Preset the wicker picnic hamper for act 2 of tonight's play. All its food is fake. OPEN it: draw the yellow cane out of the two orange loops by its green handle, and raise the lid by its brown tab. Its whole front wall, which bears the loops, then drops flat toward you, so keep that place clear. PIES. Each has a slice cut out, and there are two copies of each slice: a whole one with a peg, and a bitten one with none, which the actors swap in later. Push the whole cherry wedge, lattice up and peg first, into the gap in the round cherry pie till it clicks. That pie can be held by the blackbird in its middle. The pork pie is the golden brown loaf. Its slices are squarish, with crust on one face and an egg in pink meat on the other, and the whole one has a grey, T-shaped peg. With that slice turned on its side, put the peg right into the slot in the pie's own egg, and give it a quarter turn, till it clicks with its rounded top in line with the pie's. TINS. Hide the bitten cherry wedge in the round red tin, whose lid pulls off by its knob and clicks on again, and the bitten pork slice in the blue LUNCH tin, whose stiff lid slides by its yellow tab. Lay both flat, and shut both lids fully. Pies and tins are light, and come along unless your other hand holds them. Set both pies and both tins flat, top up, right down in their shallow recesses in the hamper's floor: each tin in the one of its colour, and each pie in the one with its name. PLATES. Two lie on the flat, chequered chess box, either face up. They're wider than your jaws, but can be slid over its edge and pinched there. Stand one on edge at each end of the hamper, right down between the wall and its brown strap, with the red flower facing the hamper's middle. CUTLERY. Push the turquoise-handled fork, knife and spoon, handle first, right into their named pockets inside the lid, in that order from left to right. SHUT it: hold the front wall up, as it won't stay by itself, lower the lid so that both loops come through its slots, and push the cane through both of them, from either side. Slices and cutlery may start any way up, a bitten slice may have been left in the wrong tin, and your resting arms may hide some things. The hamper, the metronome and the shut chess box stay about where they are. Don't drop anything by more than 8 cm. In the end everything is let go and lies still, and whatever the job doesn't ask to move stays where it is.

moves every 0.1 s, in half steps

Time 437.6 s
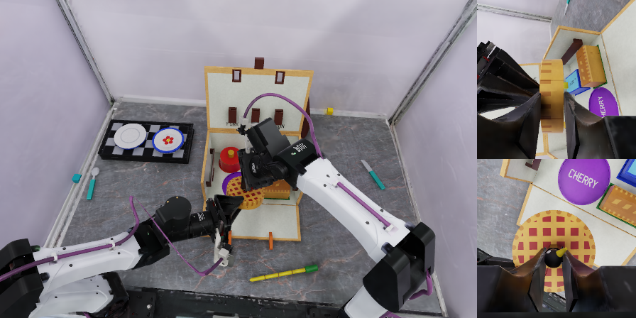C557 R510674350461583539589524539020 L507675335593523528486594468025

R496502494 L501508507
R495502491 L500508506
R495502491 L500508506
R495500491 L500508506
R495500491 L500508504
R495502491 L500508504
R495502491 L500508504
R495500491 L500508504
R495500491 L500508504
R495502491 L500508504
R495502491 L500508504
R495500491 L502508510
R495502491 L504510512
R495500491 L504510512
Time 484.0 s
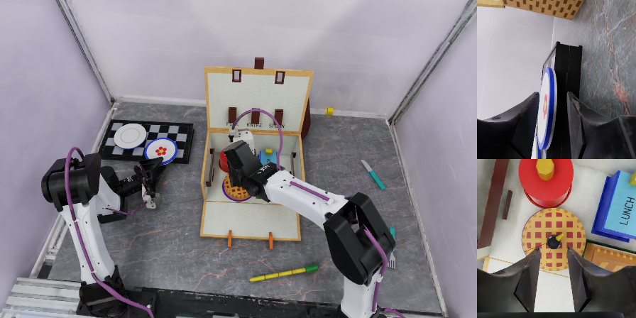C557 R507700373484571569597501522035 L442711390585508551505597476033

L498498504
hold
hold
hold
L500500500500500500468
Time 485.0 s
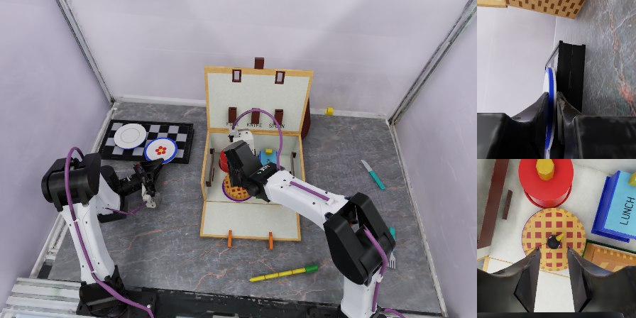C557 R507700373484571569597501522035 L442710390585507552505597478010

L501504498
L501504498
hold
L501504498
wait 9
R524486488498504499500 L501498498
R550472478496508498500 L498494499
R563466472494510498500 L498490499
R577448465496512498500 L498480499496500500491
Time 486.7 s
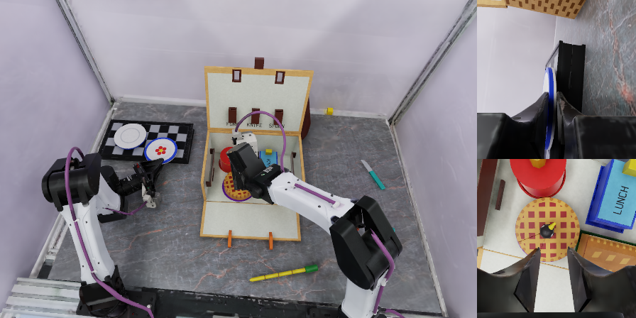C557 R510700370485573567598500522035 L442710390585507552505597478010

R583440467496514500500 L499472497494500500491
R590446460494514500500 L499462497494500500491
R573464465493512497500 L499466497
R572468463493512497500 L499454497500498500491
R573470459492512499500 L498442499
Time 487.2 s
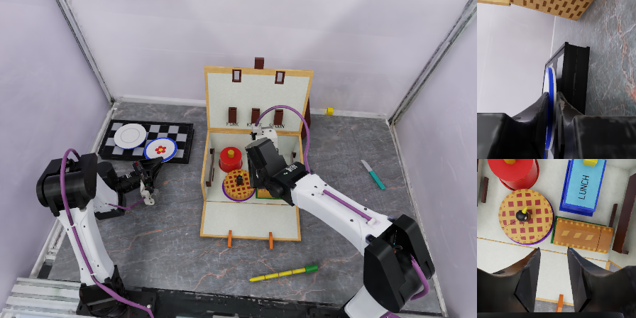C557 R522689366489573568599500516035 L442708390585509551507596472010

R588466454492514499500 L500428500504496500491
R573468465494512500500 L500434500508496501491
R570466466496512500500 L510432498506494496493
R568472461494510500500 L520428493503490493493
R582474454492512499500 L526410494505486489493
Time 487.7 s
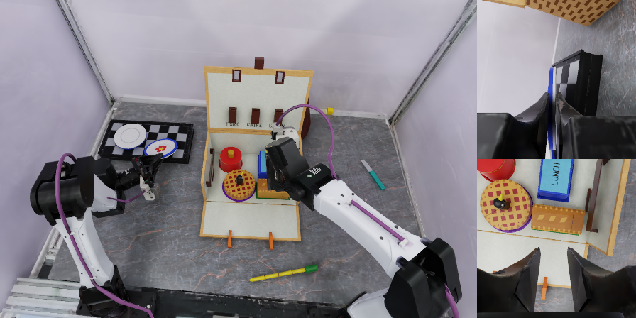C557 R535682359494574567600500509035 L444701389584509554512593466008

R569478464492510499500 L520412498512488492493
R568476461494510500500 L522404500513486490493
R570480457492508499500 L527402498510480487493
R583480452490510498500 L539392490506478481493
R568482461492508499500 L529400493512482486493
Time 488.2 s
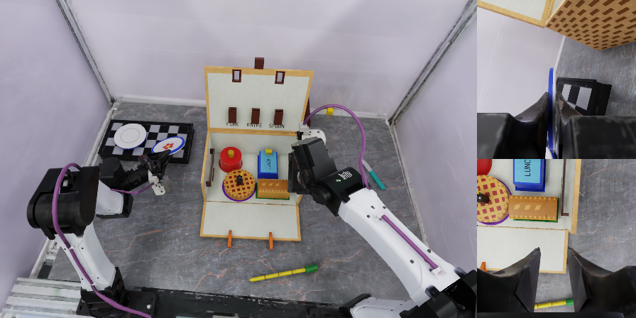C557 R547676354498575566600501502035 L451693387581506558522589460008

R567484458492506499500 L526402495511480485493
R569490455490504498500 L526410495507476483493
R582488449491506496500 L540404488504474480493
R591482447493508497500 L553396483505474476493
R588484445493506497500 L546400484502472475493
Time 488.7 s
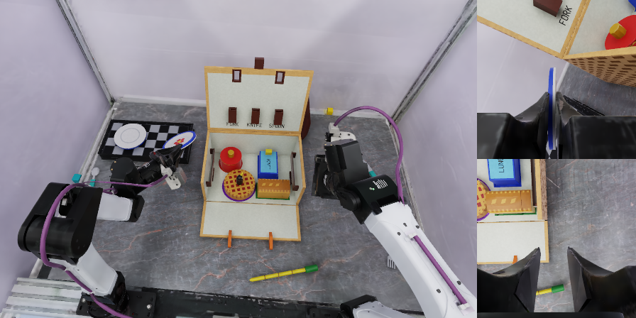C557 R560671348502575566600502494035 L463681384577500564534584459008

R585490446490506498500 L538410487500470474493
R583496446490506498500 L534414486500468474493
R583500446490504498500 L536414487501468472493
R577502450490504498500 L533416488503468473493
R571502454492504499500 L535410489504468469493
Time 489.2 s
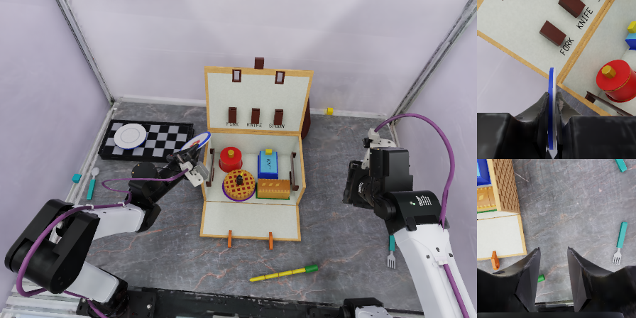C557 R578666340508575565599502485035 L476673379569497572550574455008

R567504458492504499500 L536400491505466467493
R556506465494502500500 L530392495509468467493
R549506466494500500500 L535386495511468463493
R541508469494500500500 L535388493510466461493
R535508473 L534396492510468461493
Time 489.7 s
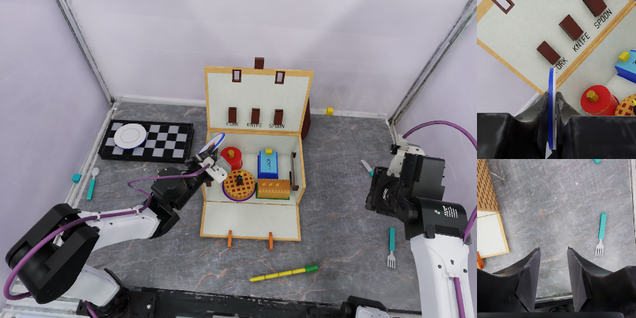C557 R592665335514576563597501477035 L490666374558494581566562458008

R530510475495500502500 L540404488508470460493
R526510478 L541418491504468458493
R521510481496498500500 L538430492503470462493
R517508481 L546432489500470459493
R513508484496498500500 L546434489499468456493
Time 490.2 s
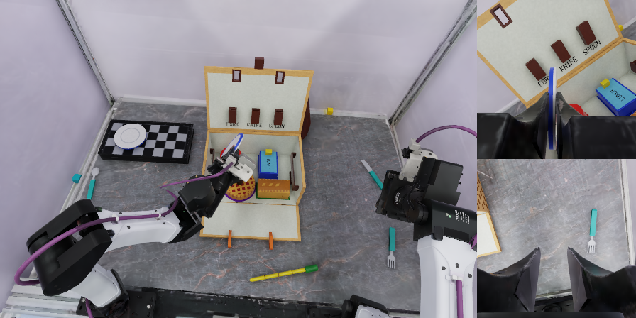C557 R597666332516577562597500475035 L504661369546490588580547463008

R513508484 L543438490501470457493
R507508488 L547450485499472456493
R502508490 L546458484497470455493
R497508492 L542454487499472456493
R499508493 L547454485498472454493
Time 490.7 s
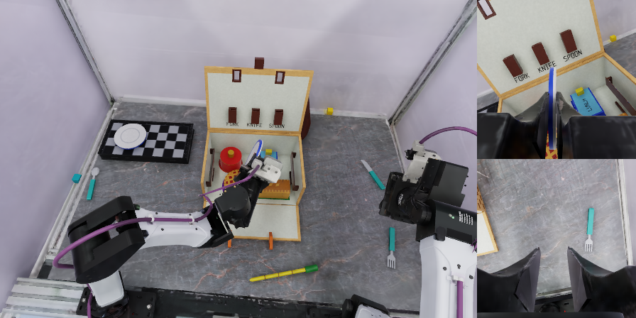C557 R598666331516577562597500474035 L519663365533491594590531471008

R499508493 L548460483497472451493
R499508493 L547466485496474453493
R499506493 L553480483494476456493
R498504495 L552488485493478458493
R499500497 L556494486492478462493
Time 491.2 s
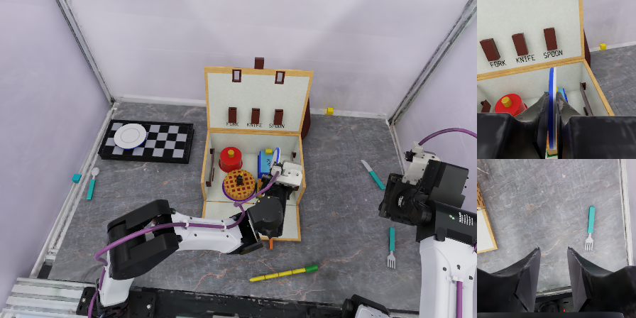C557 R598667330515578561597500475035 L532666360520492598598511481008

L555502493489482469493
L555510499486486477493
L537504522482490486493
L521500539479492493493
L509494551477494497493
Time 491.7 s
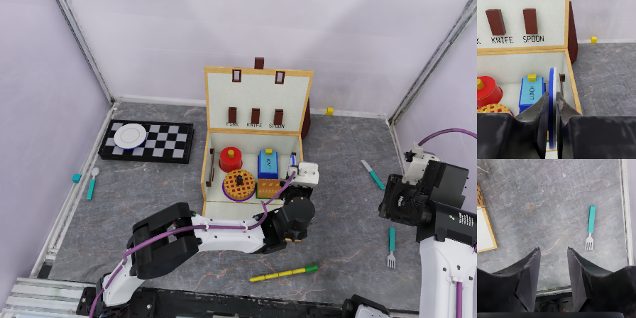C557 R598667330515578561597501476035 L543671360514501599599499486008

L504494558477496499493
L507496568474496500493
L511498567474498500493
L517496563477500499493
L516496554481502499493
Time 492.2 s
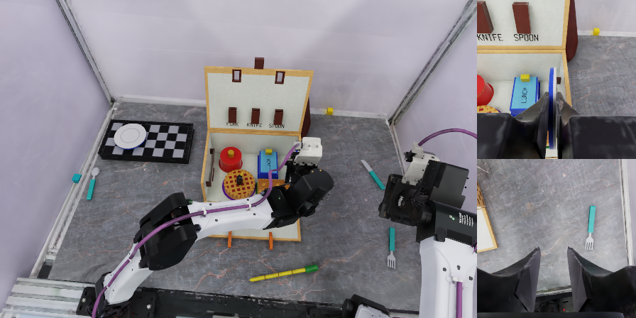C557 R598667330515578561597501476035 L547672371512516598599495489008

L512494544486502498493
L510490539490500498493
L508482534494500498493
L506474533497498497493
L501470533498498495493
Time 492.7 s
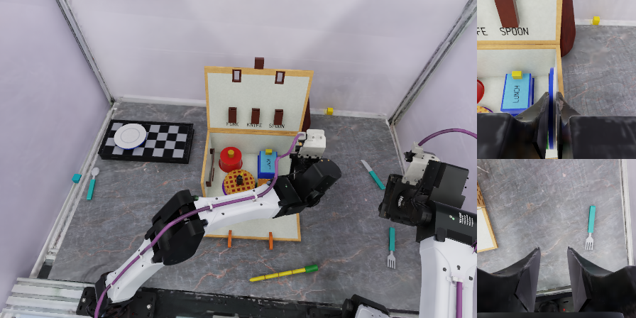C557 R598667330515578561597501476035 L551675375513524596599495488008

L498466532500498494493
L498466532500498494493
L500466532500498494493
L504466532
L501466529503500493493
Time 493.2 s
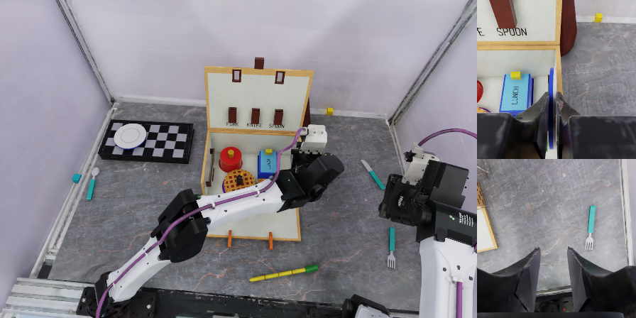C557 R598667330515578561597501476035 L551676377511527596599496489008

L499464523503500493493
L499460519504500491493
L499458519506500492493
L499458519506500492493
L500458520506500492493
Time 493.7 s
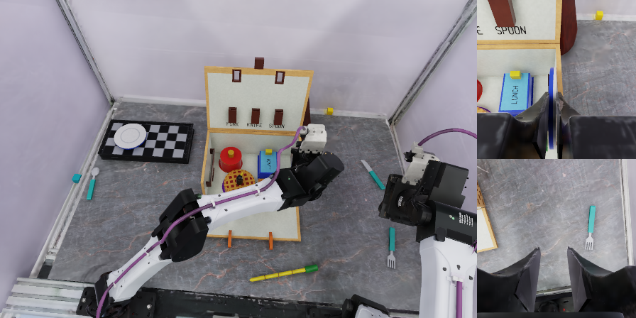C557 R598667330515578561597501476035 L551677378512528595599496489008

L499458519508500492493
L500464515508500492493
L501476507504500495493
L504482500
L503484497
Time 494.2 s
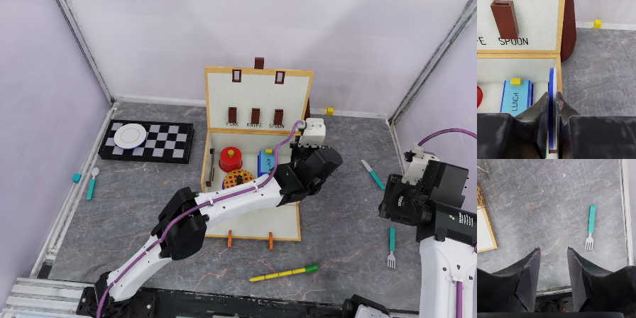C557 R598667330515578561597501476035 L551673380512526596599494490008

L503486497
L503490497
L503490499
L501490498
L500492500
L500494500
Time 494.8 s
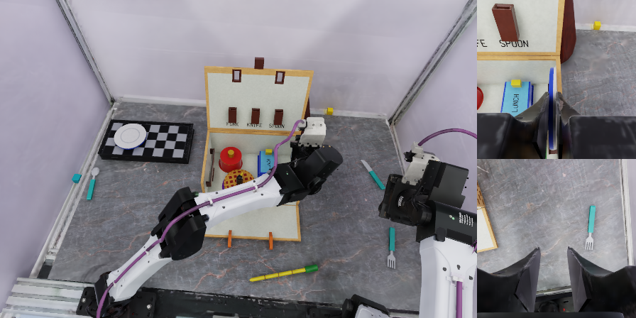C557 R598667330515578561597501476035 L551673380512526596599494489008

L500494500
L500494500
L500494500
L500494500
L501494498
L501496498
L500496500
L500496500
L500496500
L502498496502500501493
L504500495503498503493
L504502495504496506493
L507506494505494509493
L508520492504496510493
L514542488504498512493
L514568486500500515493
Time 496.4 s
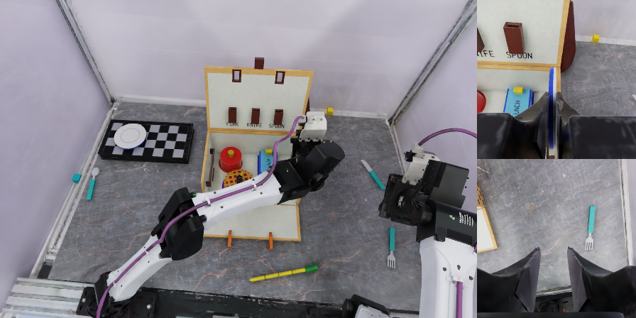C557 R598667330515578561597500476035 L550666381509521597599491493008

L516580487498502514493
L516596487496502516493
L516608487496504516493
L514608486493504517493
L515612485493506517493
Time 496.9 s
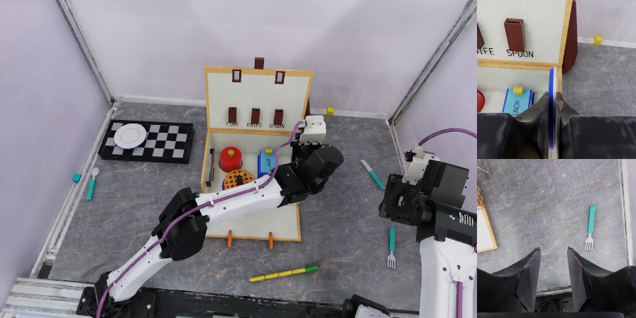C557 R598667330515578561597500476035 L550669382507519598599491495007

L515606485492506518493
L513606484492506518493
L513604484490506518493
L513602484490506518493
L514604482490506518493
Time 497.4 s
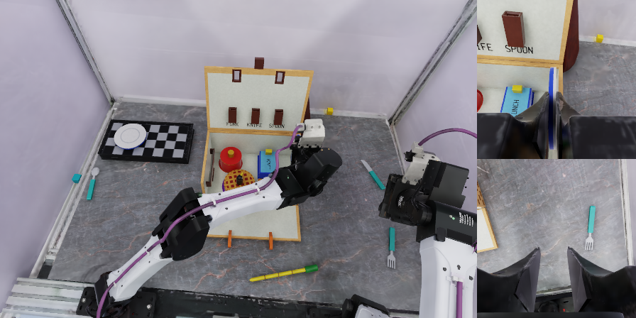C557 R598667330515578561597500476035 L550672382506518598599491495007

L514608482490506518493
L514612482490508518493
L514608482490508518493
L514600482490508518493
L514590482490508518493
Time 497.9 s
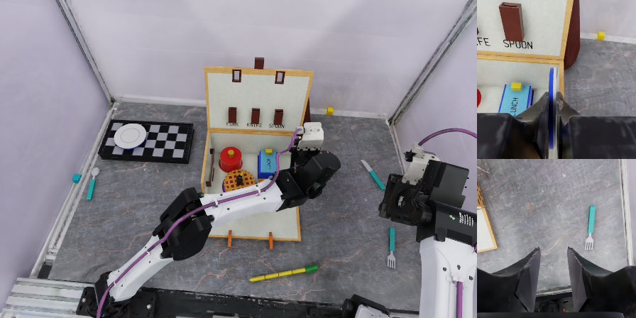C557 R598667330515578561597500476035 L550675382506519598599491495007

L514588482490506518493
L514588482490506518493
L514588482490506518493
L511580483491508516493
L509554484495506513493
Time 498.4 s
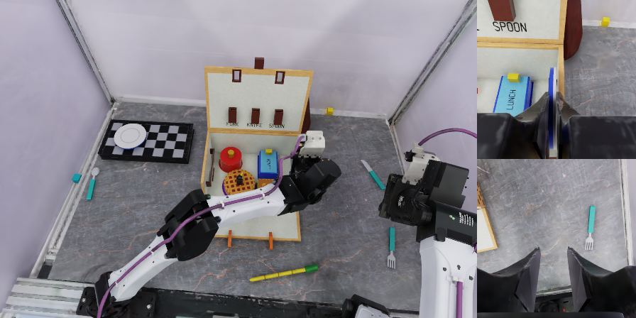C557 R598667330515578561597500476035 L552685380507522597600497493008

L502522490498504506493
L497492501
L497494503
L497494503
L497494503
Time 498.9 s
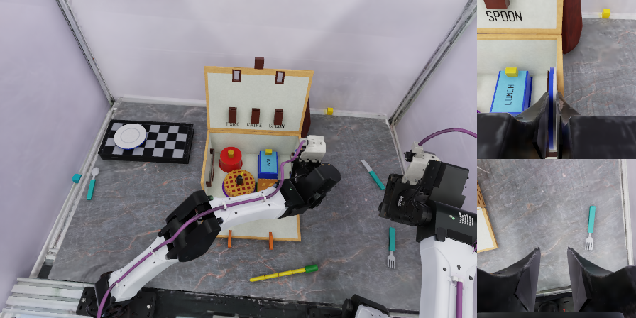C557 R598667330515578561597500476035 L552687379508523597600498492008

L497494501
L497494501
L497494501
L497494501
L497494501
L497494501
L497494501499500502514
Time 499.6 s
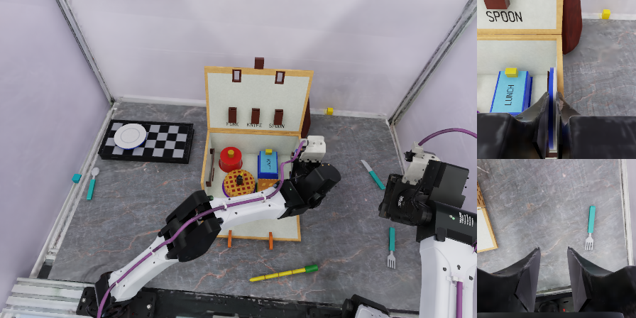C557 R598667330515578561597500476035 L552687379508522597600498492008

L497494501499500502508
L498482499500500500507
L496470500
L494444500
L492418499
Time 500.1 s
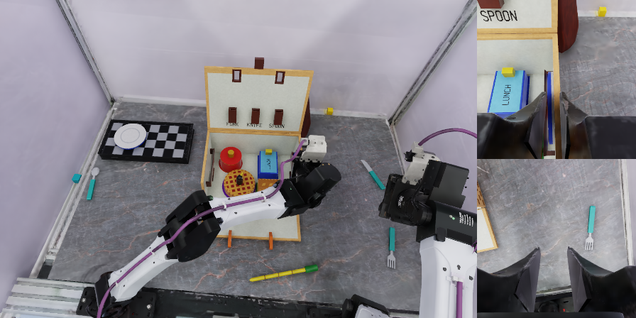C557 R598667330515578561597500476035 L553687379510524597599498490016

L491418501503494499500
L491428501505492498500
L488450502505492498500
L487462501504492500500
L488462502505492498500
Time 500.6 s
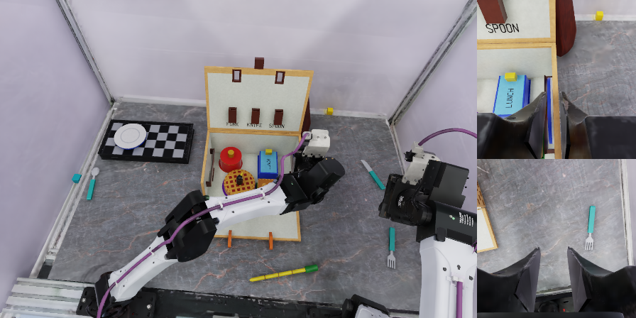C557 R598667330515578561597500476035 L554681379511525596599499489016

L488462502505492498500
L491462501505492498500
L491466501505494498500
L493476501503494497500
L494490500
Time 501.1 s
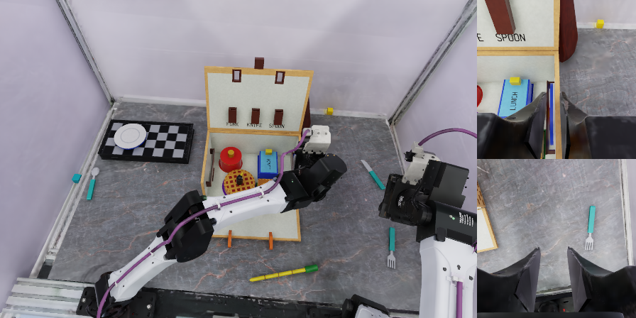C557 R598667330515578561597500476035 L553676379509522597600498492016

hold
L500506500
L502506501
L502506501
L502506501
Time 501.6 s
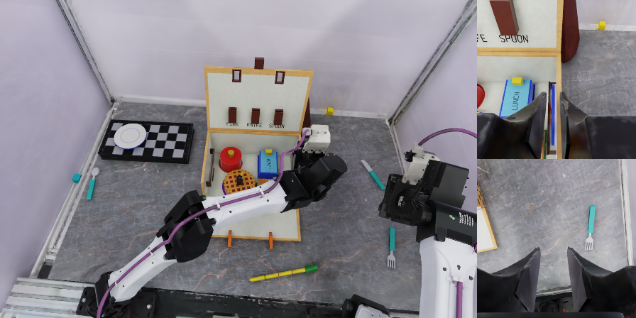C557 R598667330515578561597500476035 L552676379507522597600498493016

L502506501
L502506501
L502504501
L502504501
L502504501
L472498504495502507540
L446490506493504512540
L432488507489504515540
L417480511486506518532
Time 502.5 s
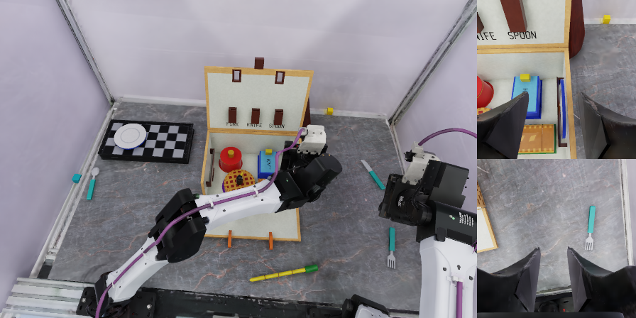C557 R598667330515578561597500476035 L547674378508525596600501491064

L408482518485508520527
L397500518480510526514
L394510517479510530500
L399512514479512530500
L400516512479512530500
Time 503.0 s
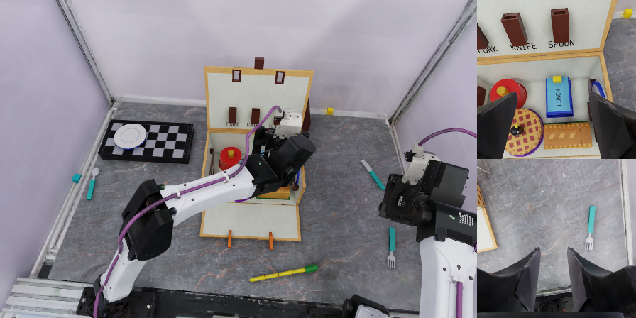C557 R598667330515578561597500476035 L531668380508533594599507489085

L397518514478514528500
L398518516478514528500
L398520516477514525500
L400522517477514525500
L401528515477516523500
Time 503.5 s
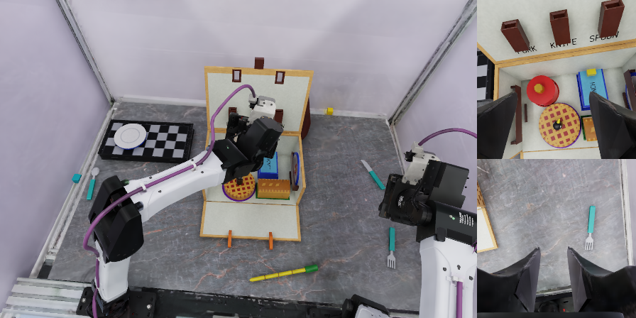C557 R598667330515578561597500476035 L511666384509544589597515483085

L402530516476516522500
L402532518476516522500
L405532521476518521500
L405536519475518518500
L405540519476518516500
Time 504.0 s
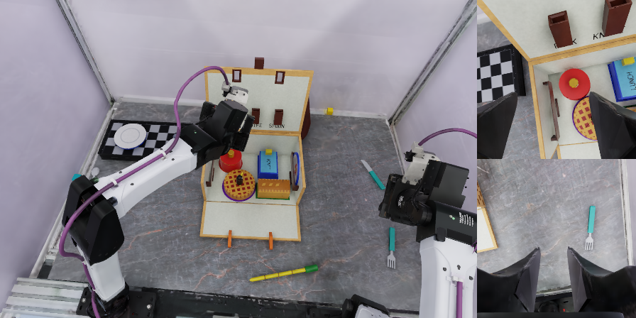C557 R598667330515578561597500476035 L492666390509554584595519477085

L409538521477520514500
L411540522477520514500
L413542522478520512500
L415544523478520511500
L415546523477520508500
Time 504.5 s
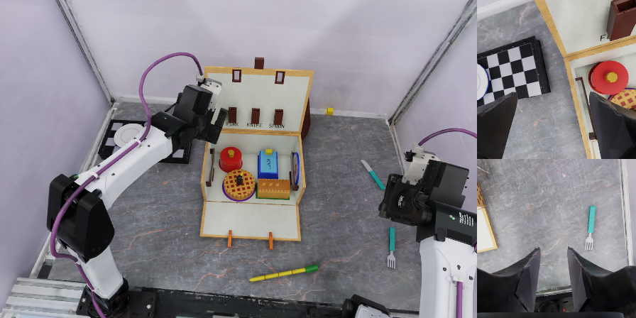C557 R598667330515578561597500476035 L474669396510562577593521471085

L443538511482518506500
L446540515483520504500
L447542519484520502500
L432546528482520501500
L443542524486516503500
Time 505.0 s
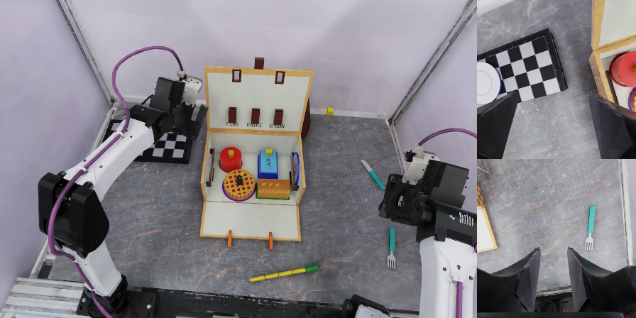C557 R598667330515578561597500476035 L461671400514568572592518465085

L445548529486516503500
L453554535485520500500
L443560543484520498500
L450554538486516498500
L446554536486514498500
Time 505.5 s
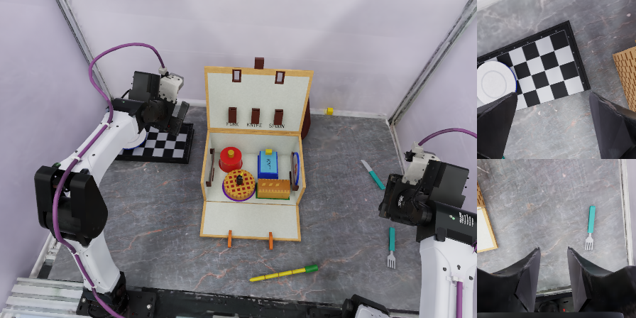C557 R598667330515578561597500476035 L449675406516571568591515462085

L454552537486518496500
L447556545487520495500
L453554535489516495500
L448562532487514495500
L453562535488516493500
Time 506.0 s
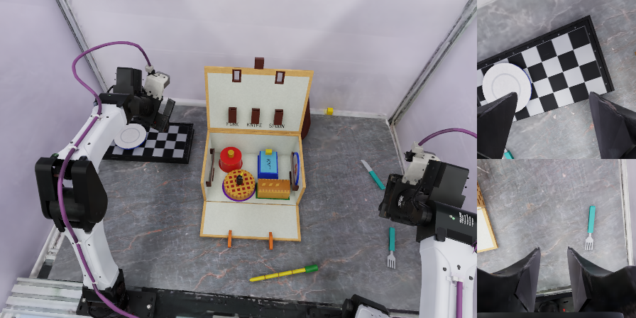C557 R598667330515578561597500476035 L438680413520574564590512458085

L447564545489518491500
L456560534490516492500
L450566531490514492500
L454564533491516490500
L451562545492516488500
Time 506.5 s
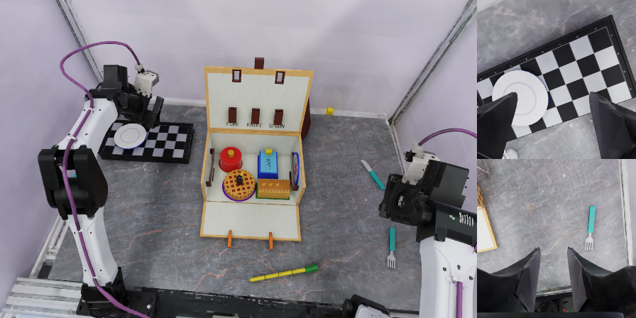C557 R598667330515578561597500476035 L428686420525574562589507455085

L441570547492514488500
L443576539492512488500
L456570527491512490500
L469562524493512491500
L478554521495512491500
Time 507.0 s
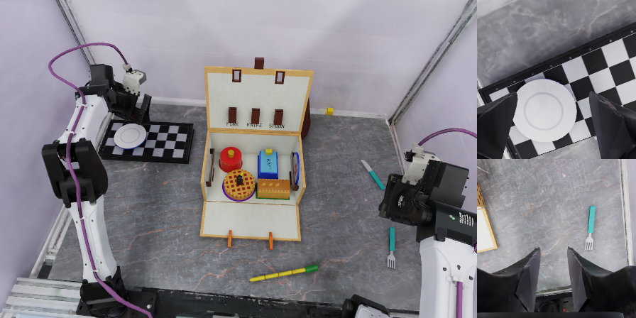C557 R598667330515578561597500476035 L418693428528574561589503454085

L481552520497512492500
L485550511495512491500
L487554505494510493500
L490554502494510493500
L493556501494508493500
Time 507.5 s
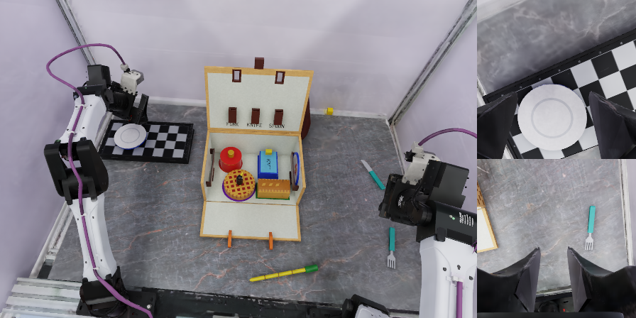C557 R598667330515578561597500476035 L415696431530574560588502453085

L495554502494508493500
L495556502496508494500
L495556502496508494500
L495554502498508495500
L495554502498508495500
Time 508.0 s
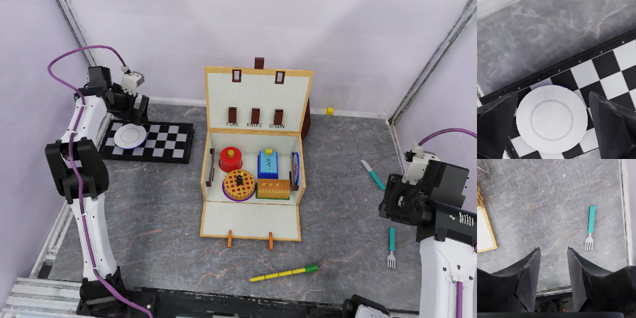C557 R598667330515578561597500476035 L415697431531574560588502453085

L495554502498508495500
L494554498496508494500
L494554498494508493500
L495556496494508493500
L495556496493508495500
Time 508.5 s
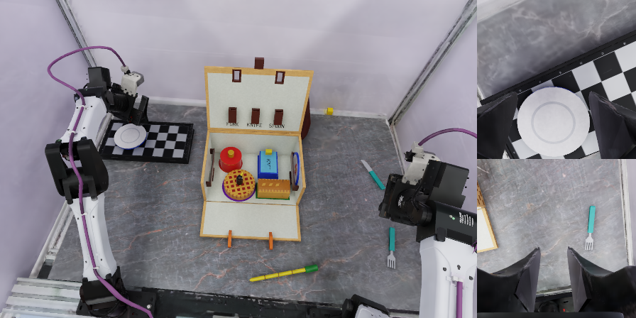C557 R598667330515578561597500476035 L415699432532573560588501452085

L497550497495506496500
L500534496495504496500
L503512499
L503494503
L502488505
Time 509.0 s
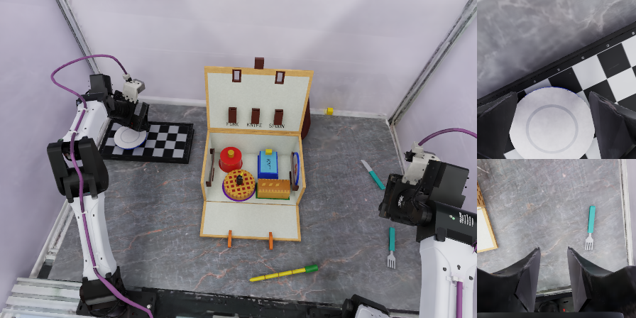C557 R598667330515578561597500476035 L414705431535575557586498450085

L500488504
L498490504
L498490504
L498490504
L498490504
L499490502
L499492502
L500496500
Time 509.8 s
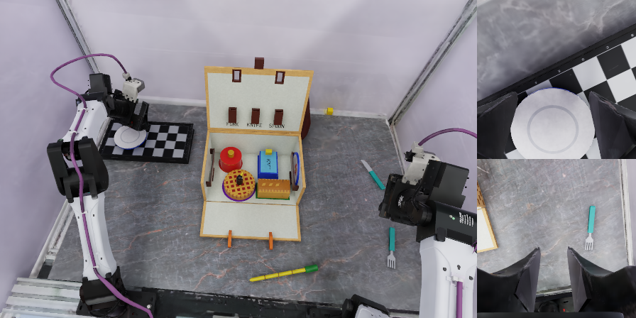C557 R598667330515578561597500476035 L414705431535574557586498450085

L500496500
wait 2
L500504500
L499510502501500503500
L501518503
L500528504
L498536499
L499546493
L497550486
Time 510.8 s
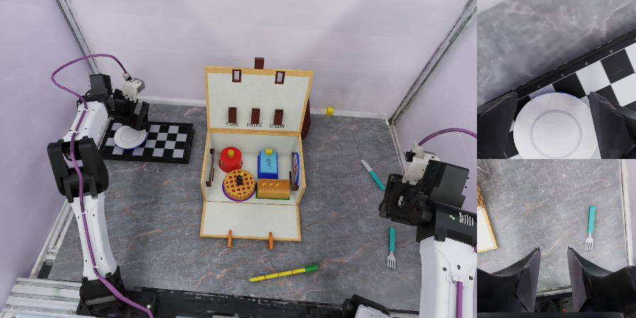C557 R598667330515578561597500476035 L414705433535573559586500450085

L494542482
L491534479495498502500
L488526476494498504500
L483518469491498507500
L477520456484498508500
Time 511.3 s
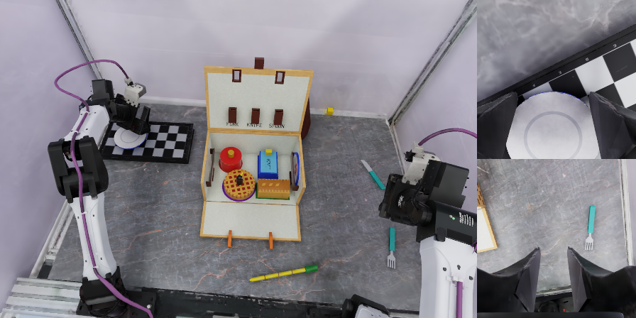C557 R598667330515578561597500476035 L414710431535573558586499450085

L472520443480498511500
L466520430476498512500
L463520422473498513500
L461520421472498515500
L467518423473498513500
